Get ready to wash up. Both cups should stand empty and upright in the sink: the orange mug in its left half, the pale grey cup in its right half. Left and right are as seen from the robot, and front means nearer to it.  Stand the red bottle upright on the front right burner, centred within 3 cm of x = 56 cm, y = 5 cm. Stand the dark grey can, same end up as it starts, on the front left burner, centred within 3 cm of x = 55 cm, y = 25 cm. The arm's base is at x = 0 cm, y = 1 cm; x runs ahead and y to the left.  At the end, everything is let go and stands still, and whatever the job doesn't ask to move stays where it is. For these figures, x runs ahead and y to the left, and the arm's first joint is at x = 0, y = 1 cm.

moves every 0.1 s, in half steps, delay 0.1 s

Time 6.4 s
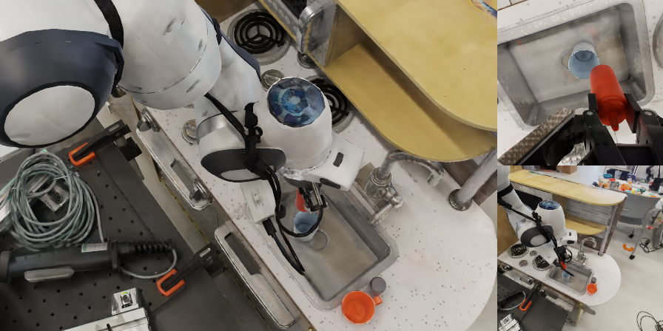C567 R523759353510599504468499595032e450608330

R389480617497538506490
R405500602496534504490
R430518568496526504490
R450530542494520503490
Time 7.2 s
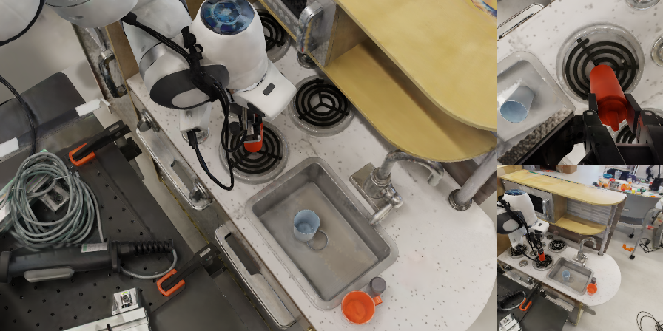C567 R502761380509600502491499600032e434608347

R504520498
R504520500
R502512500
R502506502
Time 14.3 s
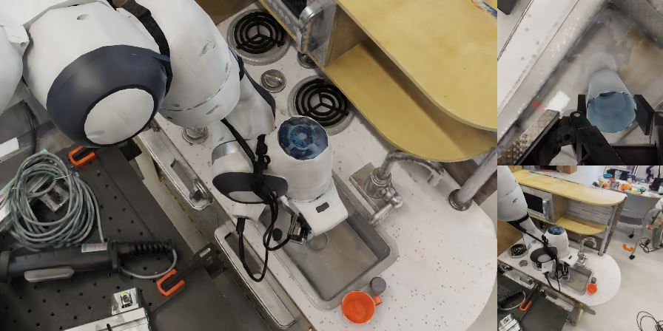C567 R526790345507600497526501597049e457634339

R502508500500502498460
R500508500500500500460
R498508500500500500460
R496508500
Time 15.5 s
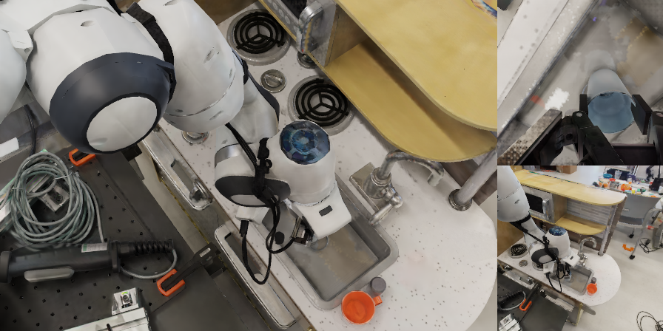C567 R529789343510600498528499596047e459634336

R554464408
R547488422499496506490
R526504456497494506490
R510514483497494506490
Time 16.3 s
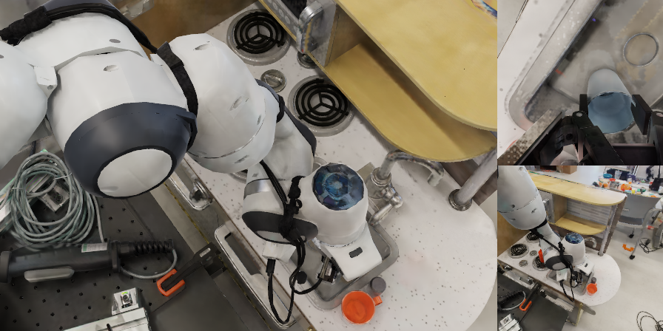C567 R539790328509600498529499596047e465636328

R500506502
R498506500
R496506500
R496506500498496504490
R496506500
R496506500498496504490
R496506500498496504490
R494506499498496504490
R494504499498496504521
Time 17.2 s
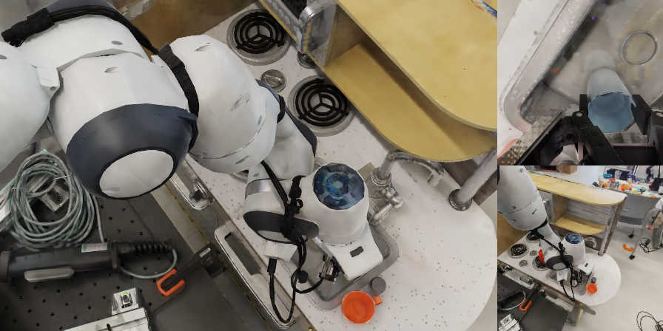C567 R540790329510600498529499596047e465637328

R494502499498496504521
R494500499498496504521
R494494499498496504514
R490474497498496502505
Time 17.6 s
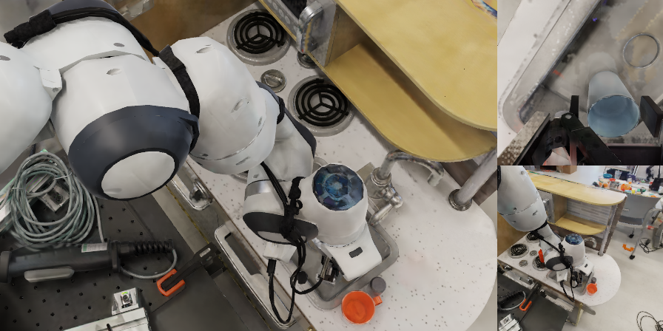C567 R540791329509600498529499596063e465638328

R484454497
R480420494500492504500
R475386492500486504500
R480364474497468508500
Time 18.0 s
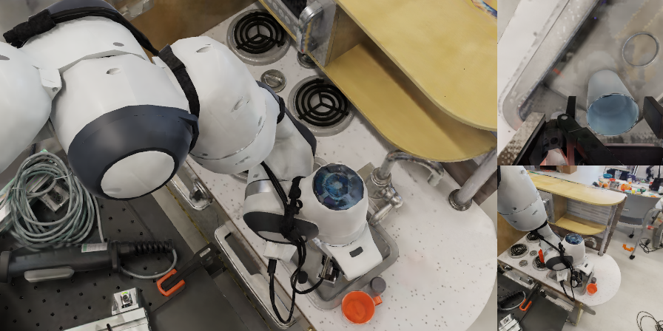C567 R540790329510599499528499596068e465637328

R482352454497452512500
R489376423496440518510
R495402397498432520510
R500438382498434520515
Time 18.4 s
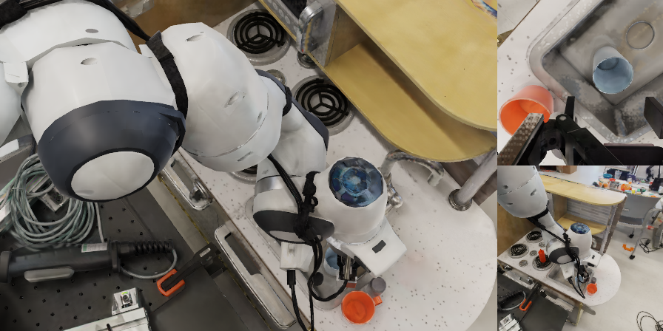C567 R544775324508600500506500600075e464626322

R502464382498438518506
R502492410499458514508
R503508438499474510500
R498516474499484506500
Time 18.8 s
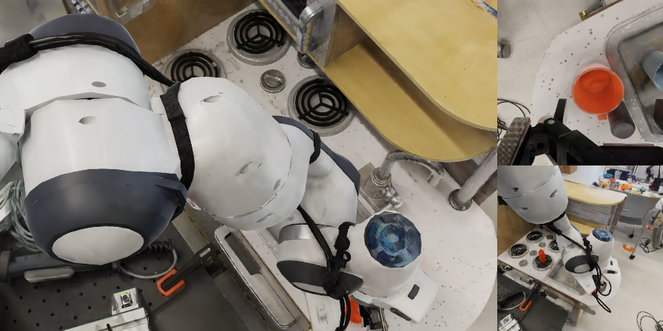C567 R546772306503600500482500598085e467622310

R494522497499488506500
R491512507500492504500
R493502507498492504500
R496492502498494502500
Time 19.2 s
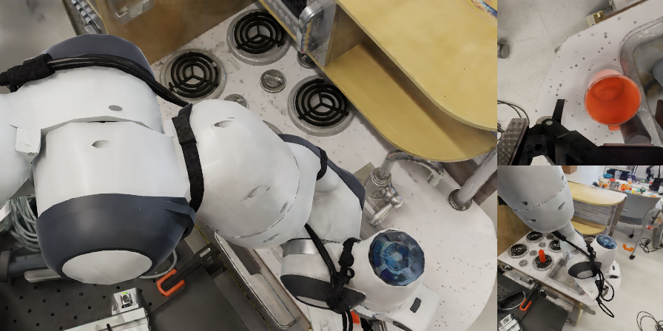C567 R547776303501600501478499597088e469625307

R498486500498494502500
R496484498498494502500
R496484498498494502500
R494486497498496504500
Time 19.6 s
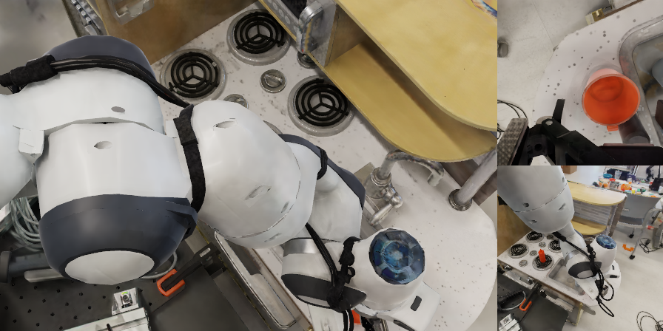C567 R547776304501600501477499597088e469626307

R492486497
R492486497
R492488497
R492490497
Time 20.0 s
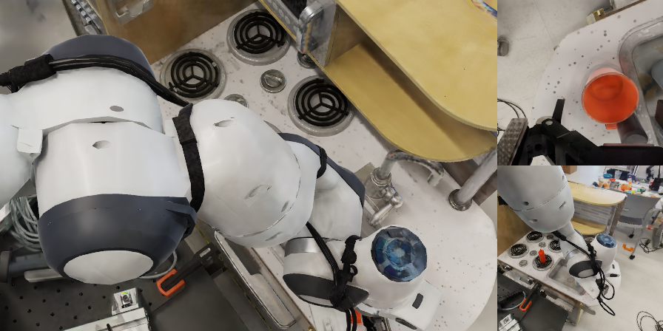C567 R547776304500600501475500597088e469626307

R492494497
R492498497
R492500499
R494502499
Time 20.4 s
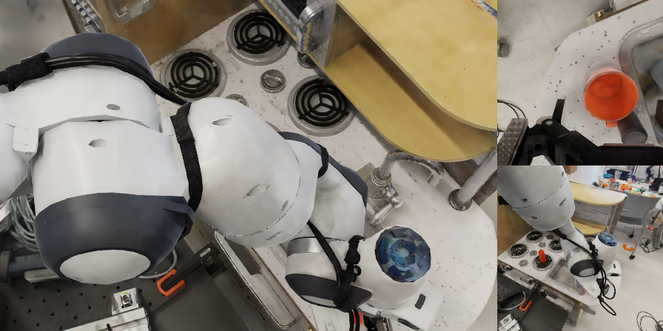C567 R547774303500600501475499597088e469625307

R496500500
hold
hold
hold
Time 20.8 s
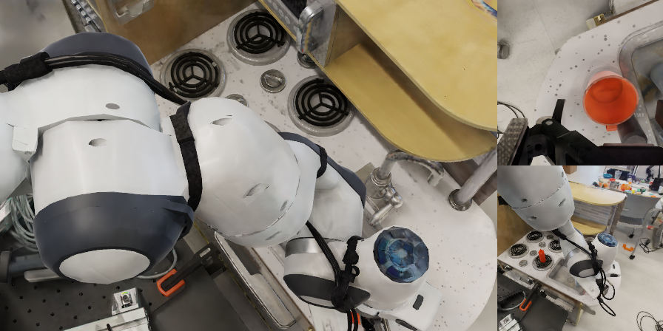C567 R546775303499600500475499597088e469625307

hold
hold
hold
hold
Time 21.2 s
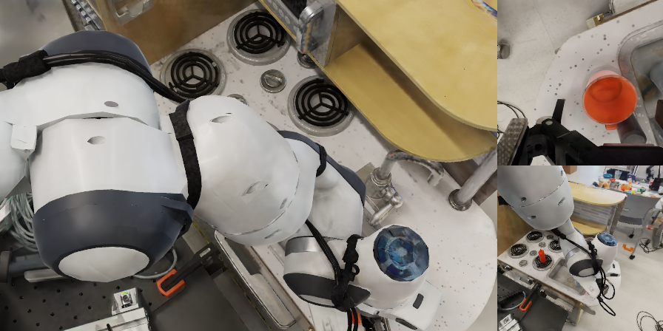C567 R546774303499600500475500597088e468625307

R502516502
R504528504
R506538505
R508546505
R512542505
R518538506
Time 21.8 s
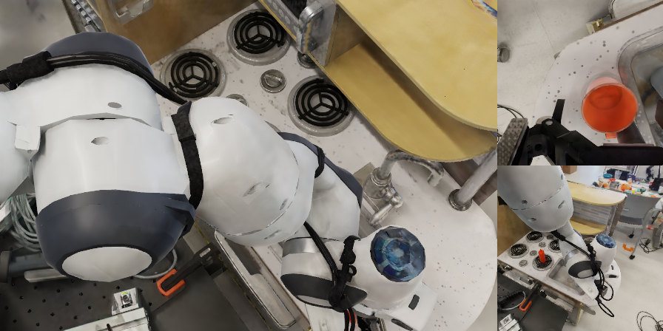C567 R544777303498600500475500597088e469626307

R521530508500500496495
R523524508502500496495
R523522508502500496492
R521520508
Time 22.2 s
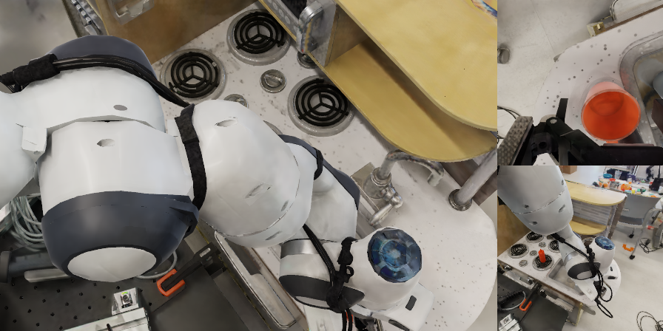C567 R544779303498600499475500597083e469627308

R521522508502500496491
R521522508502500496495
R518522506502500496460
R514518505502500498460
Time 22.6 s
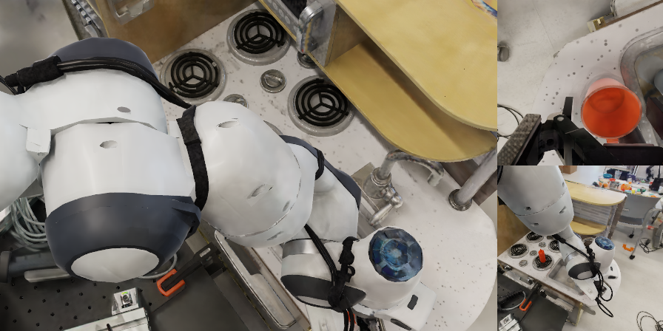C567 R545779303499600499475500597074e470628308

R508510501502500498460
R506504501502500498460
R502502500502500498460
R502502500502500500460
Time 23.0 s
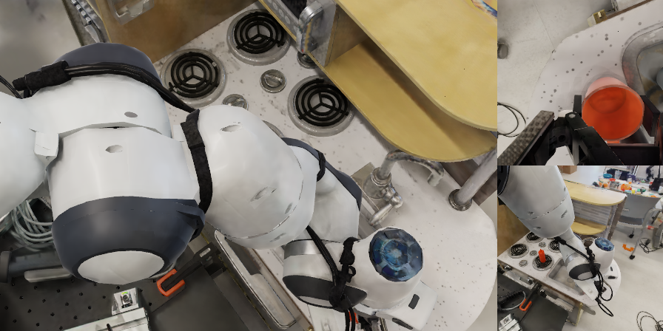C567 R547781304500600499475501597058e470630308

R500502500502500500460
hold
hold
hold
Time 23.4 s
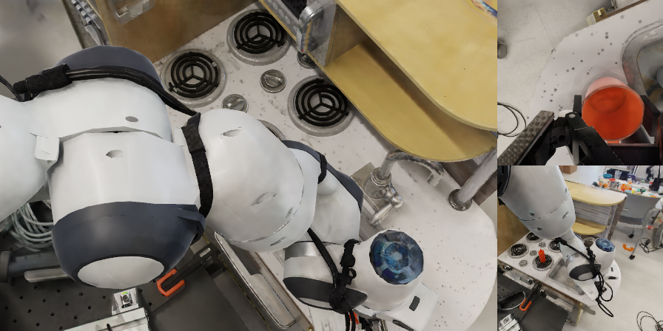C567 R547781304500600500476500597058e470630307

hold
R490486499
R482468498
R476436500500500500490
R472406504500502500490
R459390533500512502490
R449388560500522502490
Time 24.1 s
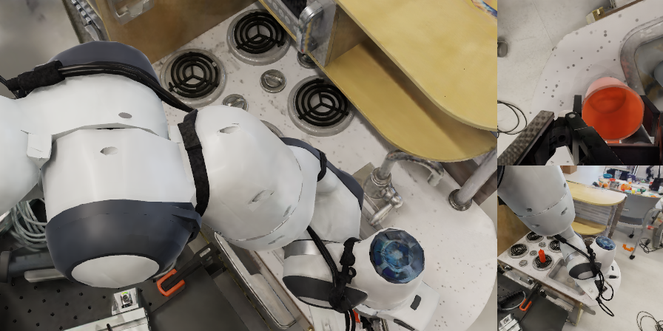C567 R547777304501600501476500597058e469627308

R427410602498538504490
R410432631497550506490
R403456648497562506490
R403470650497570506490
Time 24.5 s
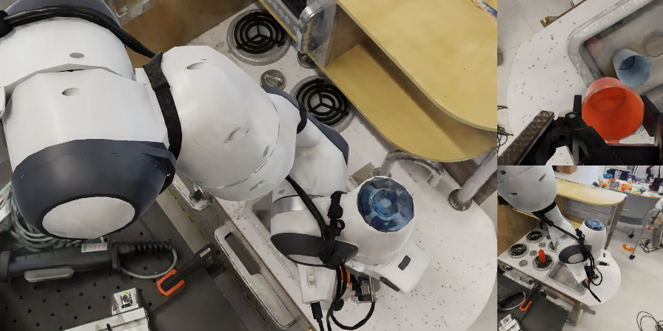C567 R542767320502600501493499600058e463618316

R406492636498574504490
R411508625498574504490
R428544588498570504490
R449578560496564502490
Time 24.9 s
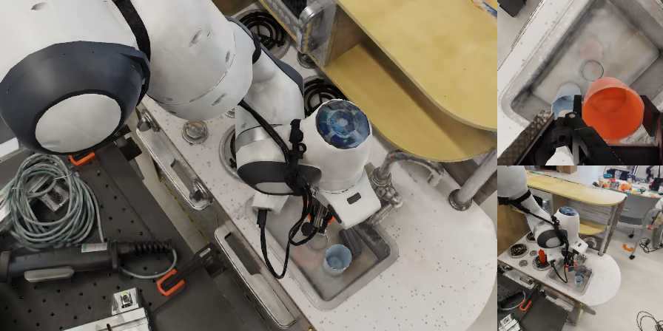C567 R531768343501600502523498597058e456617330

R474604520496554500490
R498618498496546498490
R511608493498536498490
R514592495498526498490
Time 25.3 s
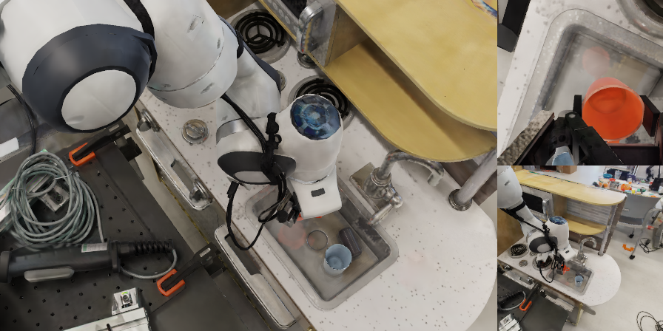C567 R522783351499600500550500586058e455628339

R516562503500516498490
R517540510502512498490
R515524511504508498490
R513516509504508498490
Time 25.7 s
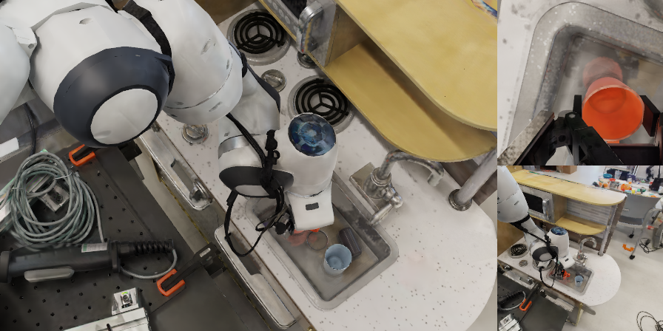C567 R523795349499600498555502583058e457638340

R511512507502506498490
R510512505502506498490
R508506505502506498490
R506504505502506498490
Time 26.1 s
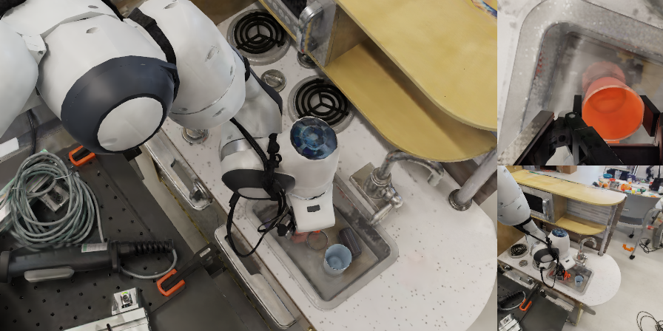C567 R524798350499600499556501583058e458641340

R504504502
R504504502
R504504502
R504504502
R502504502
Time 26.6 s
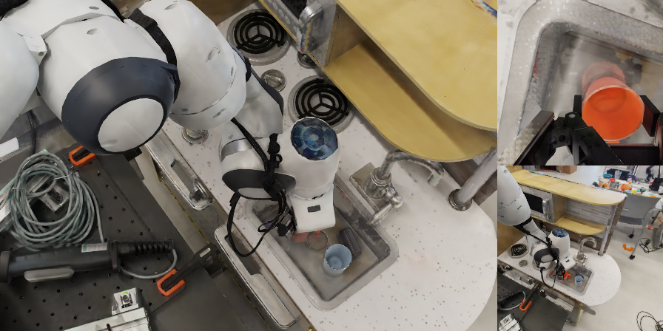C567 R524798350500600500557500582058e458641340

R502504502
R502502502500504500514
R502500502500504500514
R502498502500504500514
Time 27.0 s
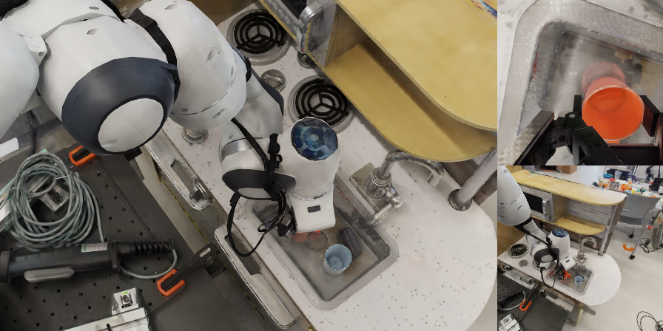C567 R524798350500600500557500582061e458641340

R502496502500502500509
R494474499
R486452495
R482410494
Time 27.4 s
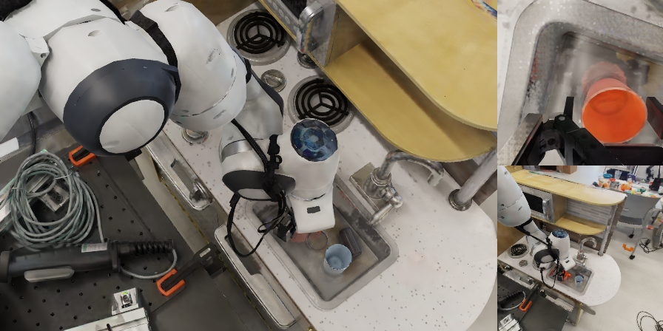C567 R524799350500600500557500582072e458642340

R479368492
R483326484513516511500
R486298477526530520500
R500308452539542532500
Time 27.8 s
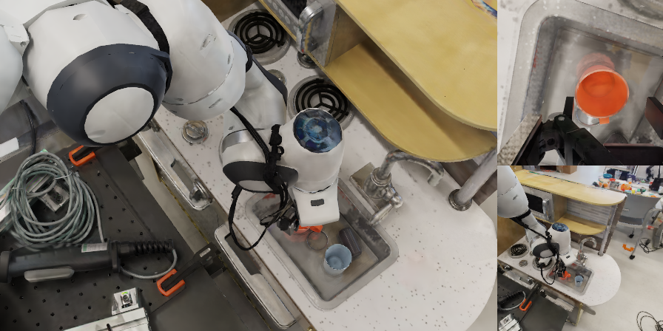C567 R526786351500600503560497580072e458632337

R516326429547548538500
R534372413553550539500
R544412409555550539500
R560450413555550537500
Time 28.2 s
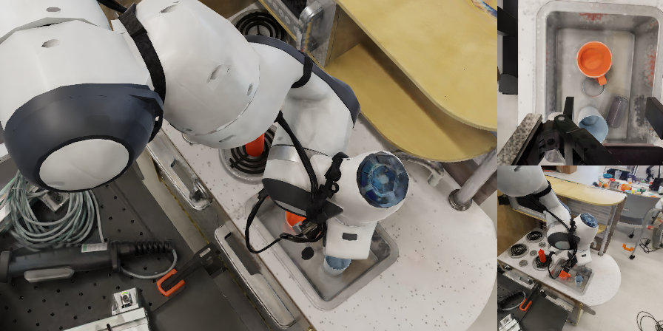C567 R532766342489597522577494563072e460617323

R573474420555550535500
R585492423551546533500
R593504422548542530500
R584520435532530523496
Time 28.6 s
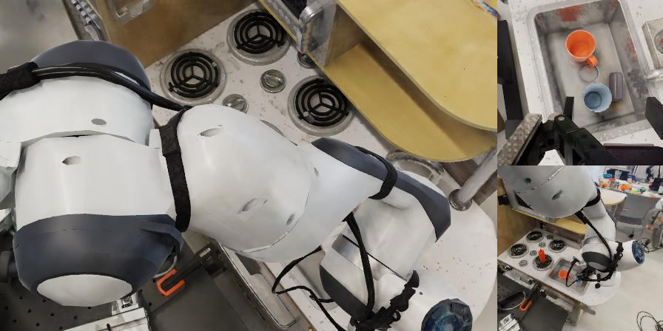C567 R543760323483583554593496535072e468622300

R575528448521518516500
R550532482511508511500
R531530511505502506500
R516516523503500506500
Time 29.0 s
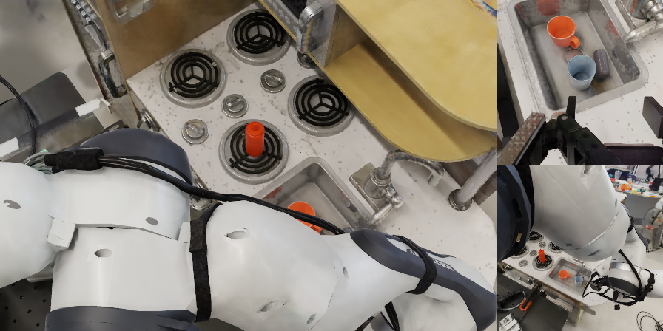C567 R553765311485576564597498525068e473636289

R508502525503500506500
R505490516501500506500
R503484510
R499482508
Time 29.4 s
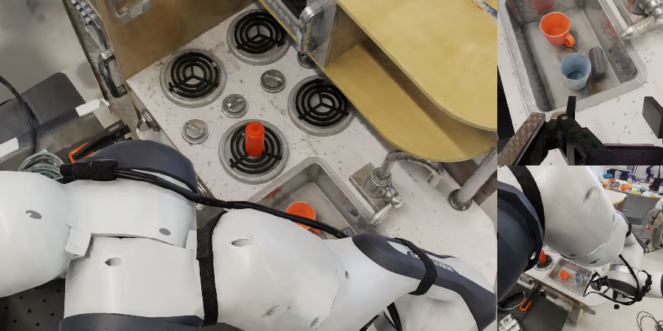C567 R554768313485575564597498525068e474641289

R497482508501500506500
R495486506
R496492502
R494496499
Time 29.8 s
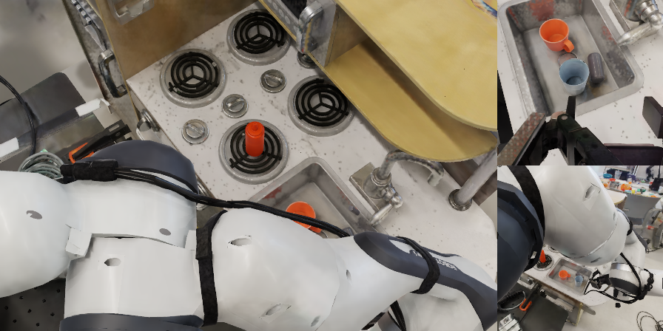C567 R555766314484574565597499525068e474641289

R496498498
hold
hold
hold
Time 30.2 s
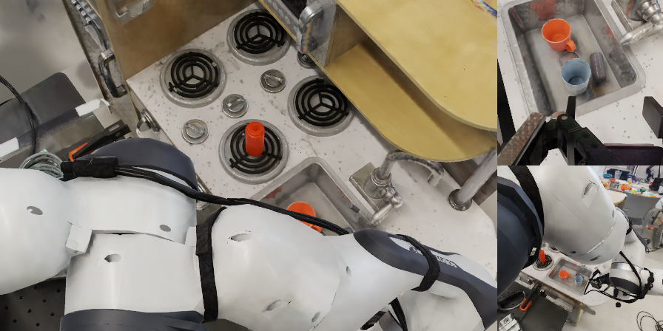C567 R554766314483574565597500525068e474641289

hold
hold
hold
R498496502
R498496502
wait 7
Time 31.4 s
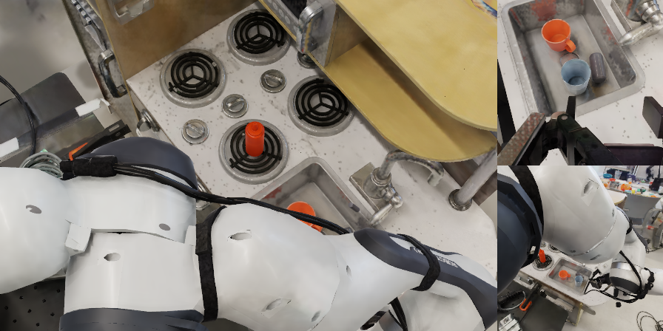C567 R554766314483574565597500525068e474641289

hold
hold
hold
hold
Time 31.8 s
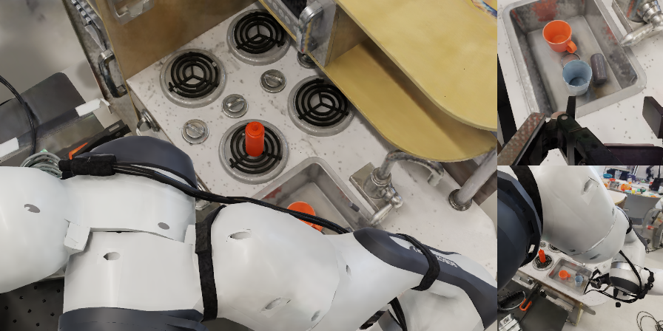C567 R554766314483574565597501525068e474640290

hold
R493502511495484492500
R482502521491468483500
R473504528484448475500
R468506527479436470500
R466504523475428466500
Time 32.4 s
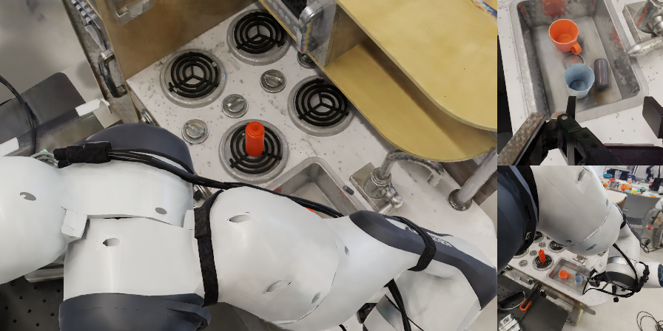C567 R552766318480576562593495535068e474639292

R468504519475426464500
R469502511475424464500
R469502507475424464500
R472502504475424464500
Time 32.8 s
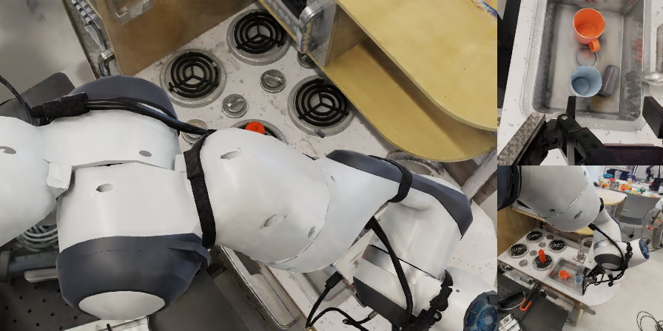C567 R548766324475587543570485570068e472633302

R471500506477424464500
R473502506477424466500
R473506506477424466500
R478516502475422464500
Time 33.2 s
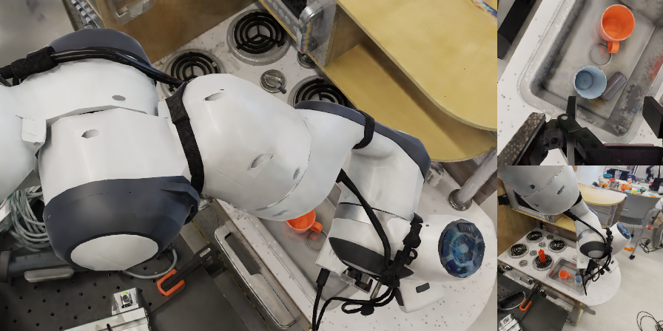C567 R544767328479594525538484591068e468627311

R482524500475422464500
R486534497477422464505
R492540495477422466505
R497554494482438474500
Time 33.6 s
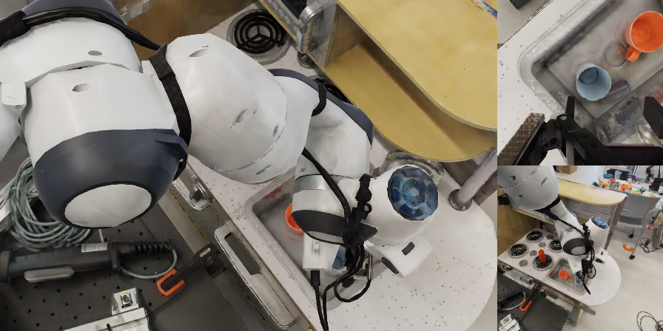C567 R541771330489599510505490599069e465624318

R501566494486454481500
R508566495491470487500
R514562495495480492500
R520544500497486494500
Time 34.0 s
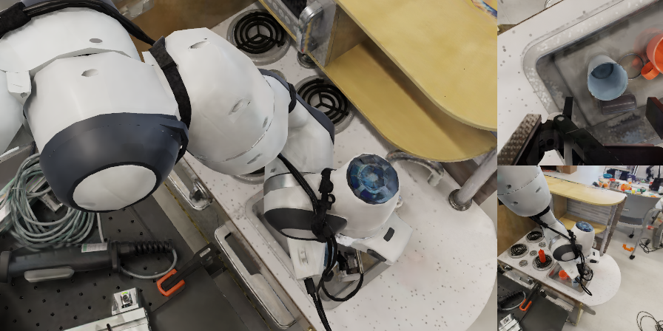C567 R538779329497600501480499598073e465626322

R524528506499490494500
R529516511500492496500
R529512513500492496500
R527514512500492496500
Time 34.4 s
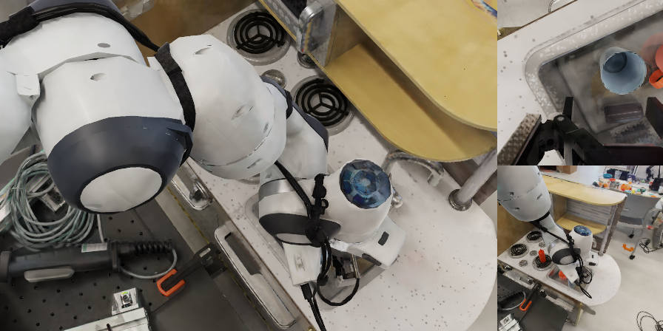C567 R537781328498600500479500598073e465629322

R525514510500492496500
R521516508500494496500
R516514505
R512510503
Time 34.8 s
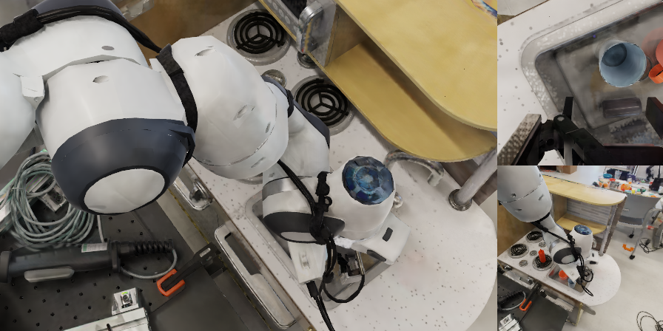C567 R539782329499600500476500597073e465630322

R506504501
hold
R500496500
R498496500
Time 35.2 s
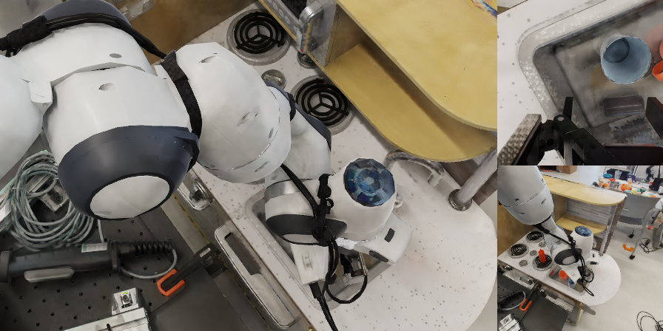C567 R541784329500600500475500597073e466632322

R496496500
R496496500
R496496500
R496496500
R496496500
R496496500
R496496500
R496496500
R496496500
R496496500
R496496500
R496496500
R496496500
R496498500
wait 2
